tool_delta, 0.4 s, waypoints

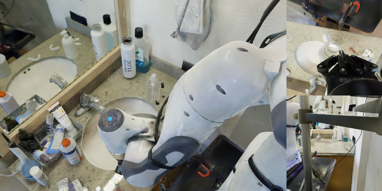R -51 814 342, 10 99 8, -42 12 -90, 6. Camera 942, 0 77 64, 100 0 0

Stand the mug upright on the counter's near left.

R527543492500494499494
